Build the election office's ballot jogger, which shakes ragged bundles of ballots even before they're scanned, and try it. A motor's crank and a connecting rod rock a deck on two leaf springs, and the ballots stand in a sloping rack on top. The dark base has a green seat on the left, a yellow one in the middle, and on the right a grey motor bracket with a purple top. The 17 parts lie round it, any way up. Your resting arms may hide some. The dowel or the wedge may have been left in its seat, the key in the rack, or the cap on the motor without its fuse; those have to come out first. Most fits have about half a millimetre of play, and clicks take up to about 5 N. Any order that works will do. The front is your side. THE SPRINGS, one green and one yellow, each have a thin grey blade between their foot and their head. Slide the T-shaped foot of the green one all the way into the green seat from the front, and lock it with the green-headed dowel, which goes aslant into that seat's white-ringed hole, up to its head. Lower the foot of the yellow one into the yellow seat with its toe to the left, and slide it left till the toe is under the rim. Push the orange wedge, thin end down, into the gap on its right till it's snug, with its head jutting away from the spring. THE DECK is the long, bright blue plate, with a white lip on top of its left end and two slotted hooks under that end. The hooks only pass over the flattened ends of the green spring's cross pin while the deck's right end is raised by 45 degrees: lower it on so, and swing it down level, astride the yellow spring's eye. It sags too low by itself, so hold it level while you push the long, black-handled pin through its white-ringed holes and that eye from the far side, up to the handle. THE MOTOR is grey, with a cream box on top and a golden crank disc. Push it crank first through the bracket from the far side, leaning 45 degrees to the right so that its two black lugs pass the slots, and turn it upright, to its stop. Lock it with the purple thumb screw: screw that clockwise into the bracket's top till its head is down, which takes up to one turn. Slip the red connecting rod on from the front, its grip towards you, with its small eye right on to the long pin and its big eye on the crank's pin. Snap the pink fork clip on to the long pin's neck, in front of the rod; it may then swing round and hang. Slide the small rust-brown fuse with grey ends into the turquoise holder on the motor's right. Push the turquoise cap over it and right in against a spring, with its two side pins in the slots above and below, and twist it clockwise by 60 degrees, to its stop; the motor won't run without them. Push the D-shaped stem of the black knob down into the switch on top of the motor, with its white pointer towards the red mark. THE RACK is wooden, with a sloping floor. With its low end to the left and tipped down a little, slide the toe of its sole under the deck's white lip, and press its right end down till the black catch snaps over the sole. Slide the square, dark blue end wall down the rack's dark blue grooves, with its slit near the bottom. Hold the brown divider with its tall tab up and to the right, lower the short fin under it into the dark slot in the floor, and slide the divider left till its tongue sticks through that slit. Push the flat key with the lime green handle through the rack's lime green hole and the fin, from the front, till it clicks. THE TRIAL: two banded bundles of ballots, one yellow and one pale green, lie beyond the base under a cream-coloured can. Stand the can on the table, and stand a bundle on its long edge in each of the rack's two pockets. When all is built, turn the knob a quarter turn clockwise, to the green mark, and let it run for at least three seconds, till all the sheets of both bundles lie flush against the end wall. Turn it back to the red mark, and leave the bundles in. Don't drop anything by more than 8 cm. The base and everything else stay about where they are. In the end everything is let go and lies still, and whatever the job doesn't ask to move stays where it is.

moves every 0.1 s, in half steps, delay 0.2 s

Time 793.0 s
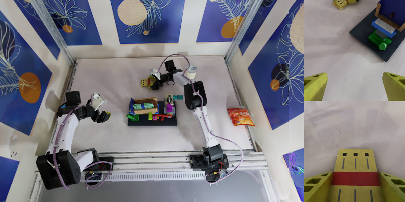C560 R486735421410543501502500600056 L433702354555570546566498425074

R502464492490504498490 L532466498505526503485
R503444488486506498490 L546454496508536502500
R504418473473512496490 L557442496509544500500
R503392457464516496490 L558438494509548500500
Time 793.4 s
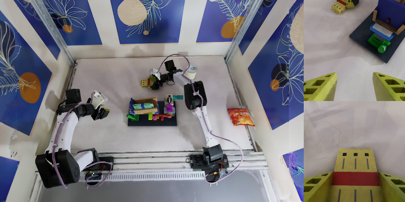C560 R486735421410543501502501600056 L435697356557569545561503420047

R502386454463516498490 L561436493509548500500
R497384459471514501490 L560438491510548498500
R499412473481512502490 L544462483505534498500
R503430470478512500490 L543462485504534497500
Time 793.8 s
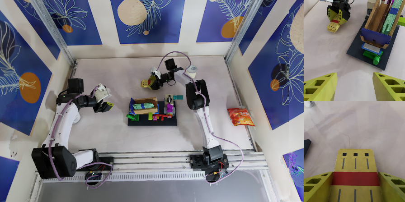C560 R487727415411546499508517598056 L444685359565565538540512409047

R504436469476512500490 L545458484505536498500
R501440474482510500490 L538464489503532499500
R501412456476512500490 L543458489505534498500
R502390439467516500490 L546454487505538498500
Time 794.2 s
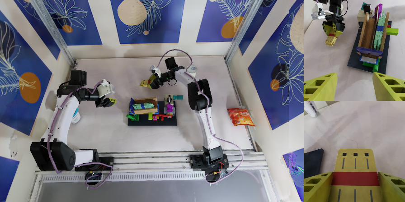C560 R487722410412547498513529595056 L451676361571563531524520405047

R505372425457520497490 L558440490509544495500
R505362420453522497490 L558434490510546494500
R506366418451524496490 L558434490510546494500
R508382413445526494490 L556436494510544494500
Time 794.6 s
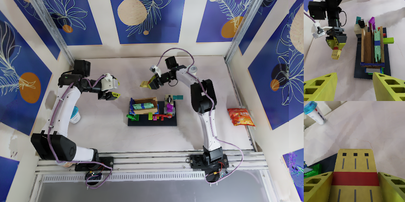C560 R487712402412548496521544588056 L459666363577560523506529405047

R511398417446524492490 L553452496507536494500
R511406421449524491490 L548468496504528495500
R511422434457520493490 L537486496499520497500
R512424433459522494490 L533500496495512497500
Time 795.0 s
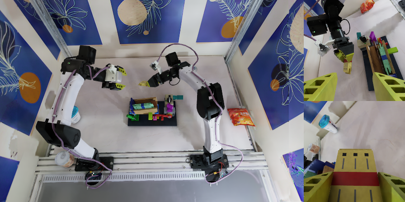C560 R487695390413549494530561573056 L468653366582555514487542410047

R513420431459522494490 L532512498493508497500
R510424436463520494490 L528516498492504498500
R509416435465520494490 L525520499492502498500
R511414434465520494490 L519524498489500499500
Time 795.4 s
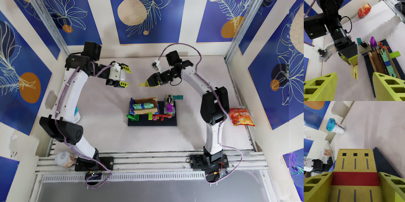C560 R488687382415551492539573556056 L473651366583554510481545413047

R511418439467518495490 L513530495487500500500
R511418445473516496490 L507528494486500502500
R508420455481514498490 L504524497486498502500
R507422461487512500490 L502522496488498501500
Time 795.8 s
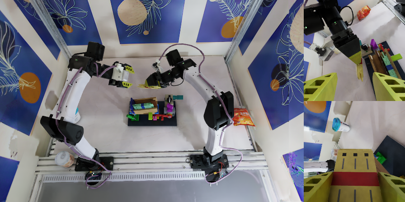C560 R489679373416553490546580539056 L476651366584554509480546413047

R507424466493510501490 L502522496487498500500
R507428470496510503490 L502522496488498501500
R506436478498508504490 L502522496487498500500
R505438480503506504490 L502518496488498501500
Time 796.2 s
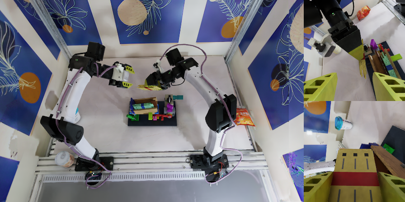C560 R489674368417554488549582529056 L476652366584554508480545413047

R503438484506504505490 L503510499493500501500
R503436484510502507490 L503506499
R501434483512500508490 L502506501
R503434484514500509490 L500504500
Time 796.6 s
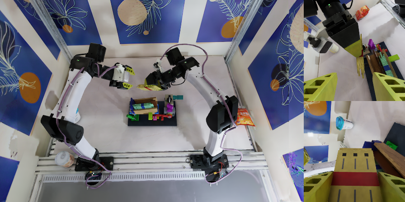C560 R489672367417554488550582525056 L476654366584554507480542411047

R503438484512500508490
R504444486510502507490
R503448488510502507490
R505448489510502507490
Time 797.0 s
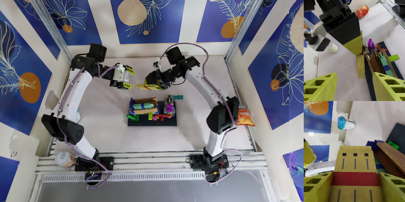C560 R489670366417554489550583527056 L476654366584554506480541411047

R505448489510502507490
R505448489510502507490
R504454491510500507490
R503470495507500503490
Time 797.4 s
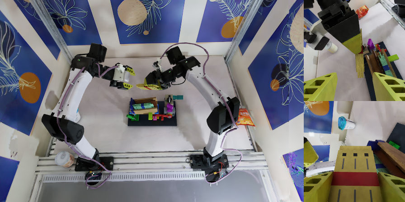C560 R489668366416554489549583527056 L476655366583555506480540411047

R499492497
R499508502
R499512502 L500496500
R498512504 L500496500
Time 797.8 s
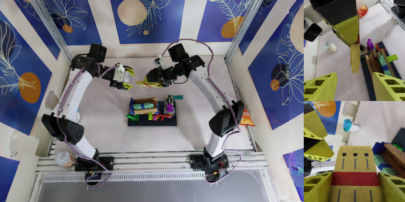C560 R489661364415551492547583531056 L476655366583555506480539410047

R498510504
R498510504
R498510504
R498510504
R498510504
R498508504
R498508504 L505498504503496499500
R498508504 L509498509504494500500
R498508504 L520500509505494498500
R498508504 L527506508504492500500
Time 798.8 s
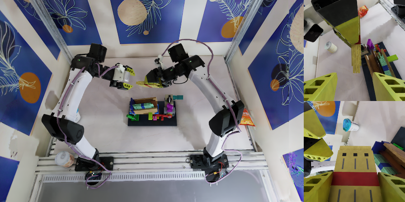C560 R489662364415552492547582531056 L476654366584555506480540410047

R499506502 L528514507504492502500
L522512504505490503500
L515506505505490503500
L511504505505490503500
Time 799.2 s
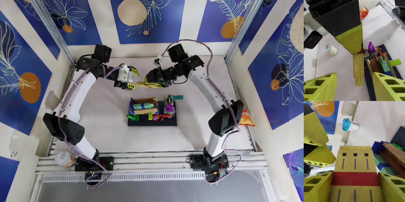C560 R489663365415552492548583530056 L481656366584554505480540410047

L509506504505492503500
L505510503505494503500
L504510500505494503500
L504508502505494503500
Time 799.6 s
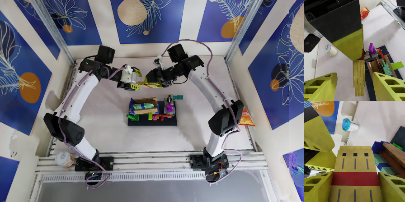C560 R489663365415552492548583530056 L484657366584554505480540410047

L502504501505494503500
L500502500505494503500
L497502501504492502500
L495502502503492504500
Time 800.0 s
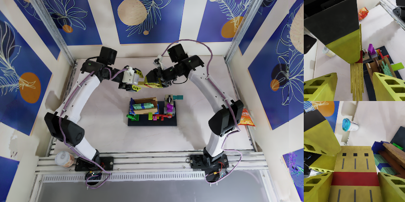C560 R489663365415552492548583530056 L485658366584554505479540411047

L495500502505492504500
L495498502505494503500
L495498502505494503500
L496498500504494502500
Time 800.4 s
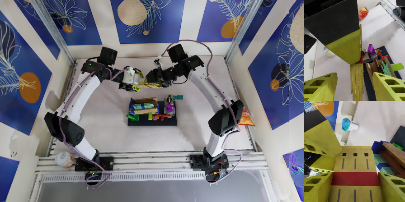C560 R489663365415552491548583530056 L486659366584554505480539410047

hold
hold
L500504504
L501504503
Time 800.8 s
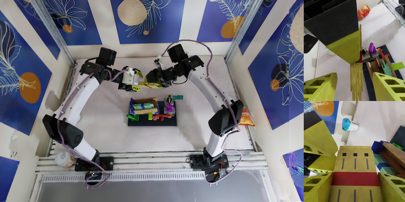C560 R489663365415552491548583530056 L485658365583554508482541411047

hold
hold
hold
L500502500500502500460
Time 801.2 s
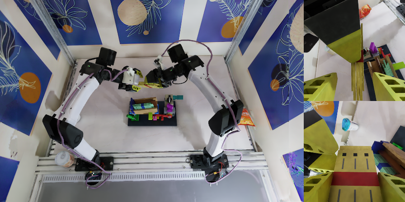C560 R489663365415552491548583530056 L485658366583555509482541411047

L500502500500502500460
L500502500500502500474
L501500503503502499484
L501500503502502501484
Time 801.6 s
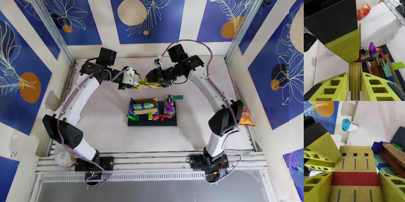C560 R489663365415552492548582530056 L485659365583555508482540410016

L501500503503502499484
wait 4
R499498497499500502520
R499500497499500502520
R506500496497500501519
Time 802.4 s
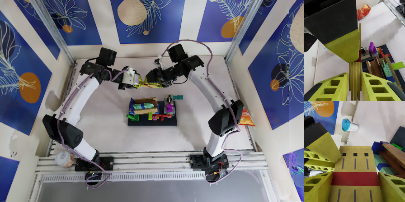C560 R489663365415552492548582530056 L485659365583555508482540410016

R511496496
R525486494497498501500
R538480489496496498500
R553468490
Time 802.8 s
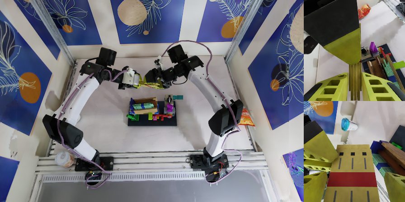C560 R489664365415553491548583529075 L485659366583555508481543411016

R565456498
R556460507501500503500
R543474512499502502500
R524492505
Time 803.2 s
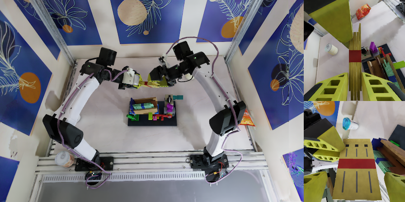C560 R496658365415552492548582531075 L485659366583555508481542411016

R514496502
R510498498
R509496500
R508496502
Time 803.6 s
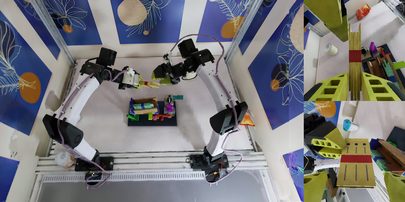C560 R499657366415552493548582530075 L485659366583555508481542411016

R508496502
R508498502
R506500501
hold
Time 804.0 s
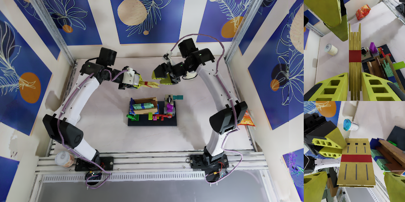C560 R499656366415552492548583530075 L485659366583554508481542411016

hold
hold
hold
R514494498503498499500 L492510498491494505490
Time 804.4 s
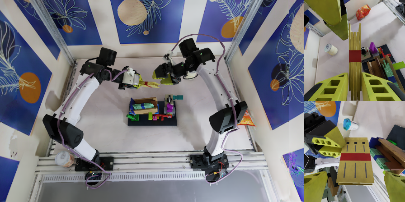C560 R500656366415552492548583529075 L485659366583554508481542411016

R528490493503494499500 L483518499484490510490
R551490500516496499500 L471532495473484516490
R566496505528496498500 L464544492464480525490
R563510499533498496500 L454550494459476529490
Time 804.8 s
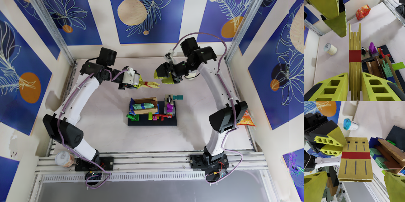C560 R502655366415552492547582532075 L485659365583555507482539410016

R554516488536498495500 L450548494458474533490
R543518479537498493500 L448542493460474532490
R541510488545500493500 L448540493462476533490
R551522491552502489500 L456534495468480529490
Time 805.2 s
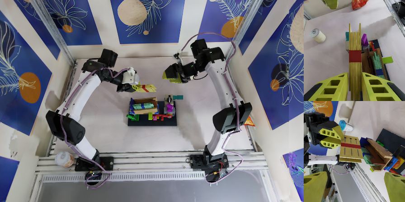C560 R512658367416554497549579538075 L481667366576565503488519403016

R562538490556502485500 L461530497473482525490
R556536494550502484500 L469522496482486520490
R556538494552500483500 L478518496489490515490
R559542493553500481500 L486514496494494513490
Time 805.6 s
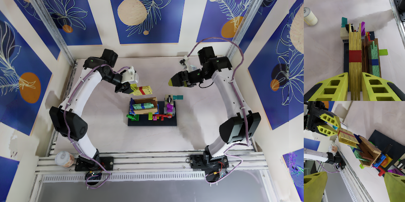C560 R520663364418556506551570550075 L476673367569572499495504400016

R556544489547500480500 L491514496496498509490
R559542488548500478500 L491520491496498509490
R561544489551498476500 L491524491496498509490
R558546490544500477500 L494526490496498509490
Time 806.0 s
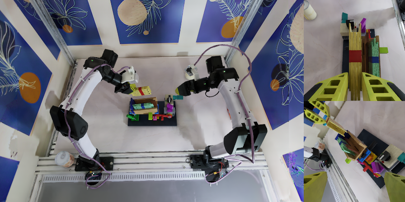C560 R528670361421560516555557560075 L476674367568574499498501400016

R561548489546498473500 L493518492498500508490
R562550490547498471500 L494512490499500506490
R558548490542498473500 L494510490499500506490
R561548489541498469500 L494508490499500506490
